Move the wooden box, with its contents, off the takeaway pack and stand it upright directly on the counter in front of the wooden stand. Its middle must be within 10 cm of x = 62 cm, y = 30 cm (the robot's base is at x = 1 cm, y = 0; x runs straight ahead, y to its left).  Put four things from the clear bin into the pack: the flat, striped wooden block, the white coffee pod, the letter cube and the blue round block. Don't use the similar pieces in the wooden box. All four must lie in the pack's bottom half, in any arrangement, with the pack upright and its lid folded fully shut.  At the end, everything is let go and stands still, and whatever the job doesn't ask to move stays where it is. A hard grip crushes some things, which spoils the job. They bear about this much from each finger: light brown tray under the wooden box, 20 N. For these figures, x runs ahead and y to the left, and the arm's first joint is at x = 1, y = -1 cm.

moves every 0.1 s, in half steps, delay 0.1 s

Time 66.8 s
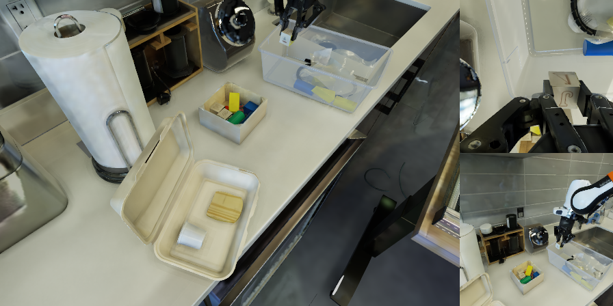C553 R537604421484598489578505437030e643489381

R481498309495548494490
R476520307497552497490
R471524316498554499490
R470522326501556498490
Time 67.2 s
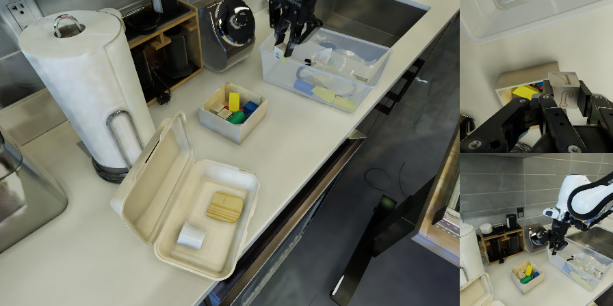C553 R529602394484598490562502421030e642486370

R468518332501556498490
R463518335501558498490
R460522334500558500490
R457526337500558500490
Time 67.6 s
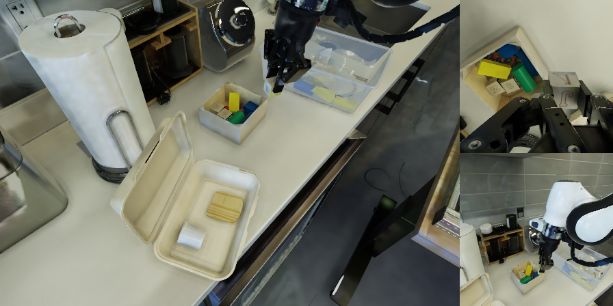C553 R522605367483598495537502407030e638486365

R450526339498556499490
R443524341498556499490
R438522342496556499490
R438524342497556497490
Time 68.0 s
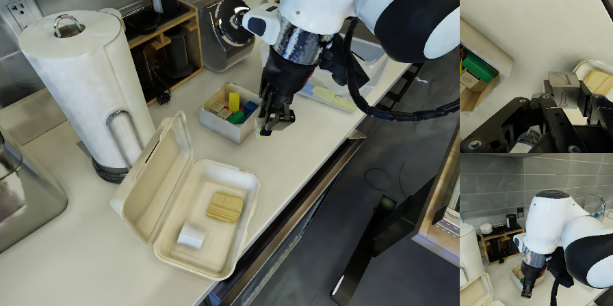C553 R515609340481598500509501400030e630490361

R438524344497556495490
R437524346499554496490
R434540364502546494490
R433558382502538494490
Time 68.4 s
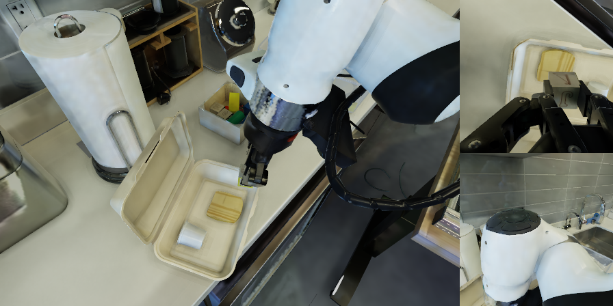C553 R507613315481598502483499402030e618497354

R440566422502526494490
R447568453501516496490
R463544485501510496490
R479518502501506496490
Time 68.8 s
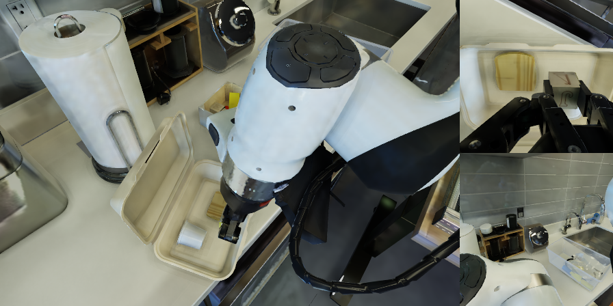C553 R499623300482598505471499404030e607508347

R489496507
R497482510
R502480507
R507482506
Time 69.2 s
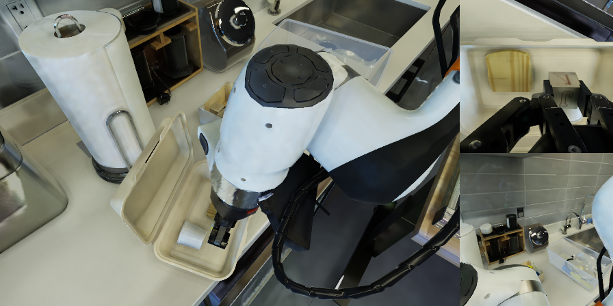C553 R496626300482598504469498405030e604511346

R507486504
R510488503
R510490501
R509492498
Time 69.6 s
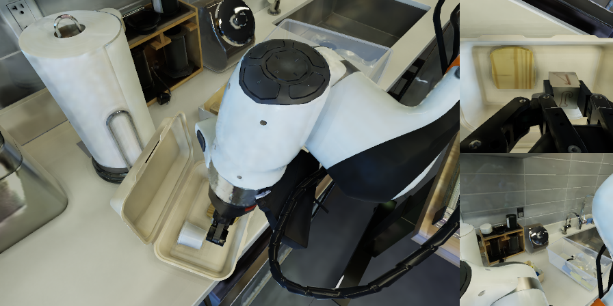C553 R496625301483598506468500405030e604511346

R509496498
R506500500
R506502502
R506502502
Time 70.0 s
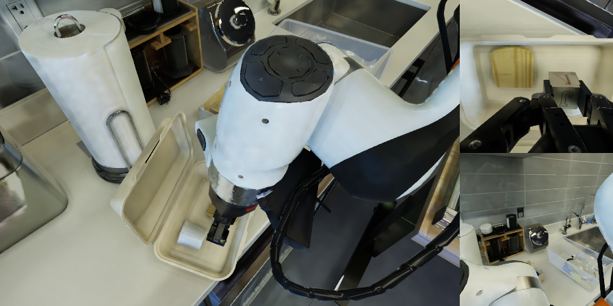C553 R497624301483598506468501405030e604511346

R506502502
R506502502
R504500501
hold
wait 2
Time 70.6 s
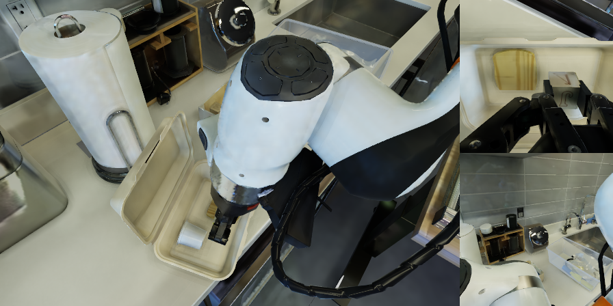C553 R497624301484599506468501405030e604511346

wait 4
R494520498
R492540498
R486562498
R480580498
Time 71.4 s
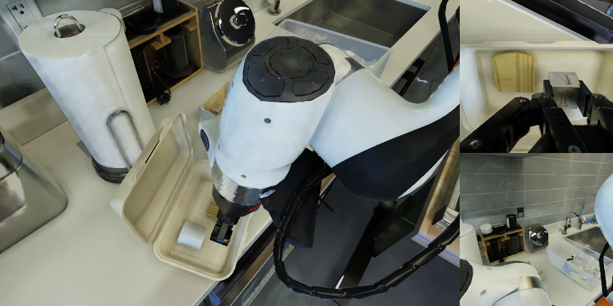C553 R498625301484599506468500405030e604511346

R475582501
R473578500
R471564500505500506490
R468552497505498506490
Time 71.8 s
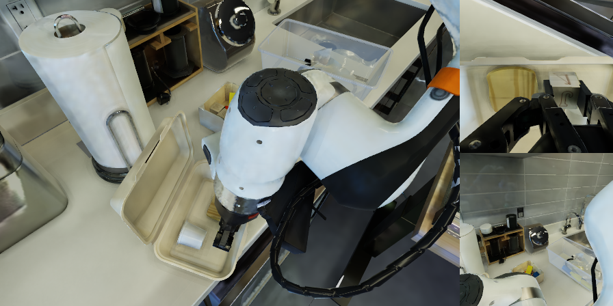C553 R499635301486599503468499405030e601515347

R468536497507500506490
R468524497507500506490
R472518496507500506514
R474516496507500506513
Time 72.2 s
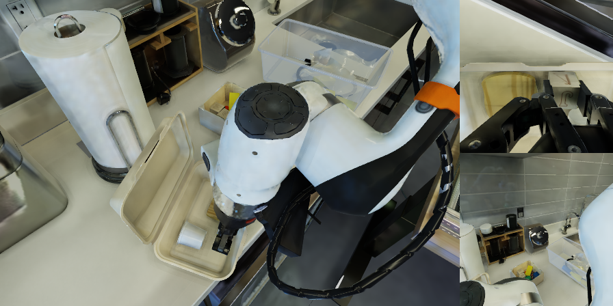C553 R498639301486599503468498405030e600517346

R473514498507500506513
R473514498507500506512
R478514498505500506500
R484512497
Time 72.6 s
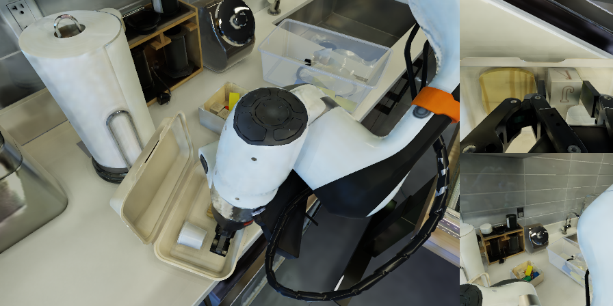C553 R497639301485599505469500405042e599518346

R490506499
R496502501
R498496501
R501496502
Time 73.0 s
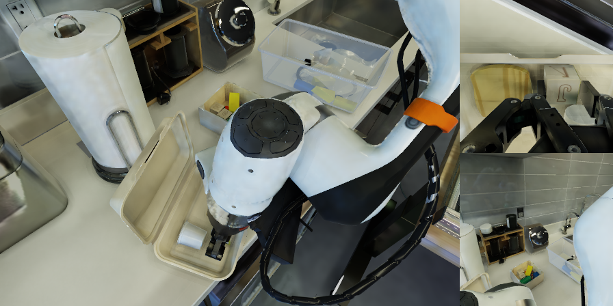C553 R495641300483598506469500405042e598520344

R504496501
R506498502
R510474501
R514450502
R522410502
R534378504
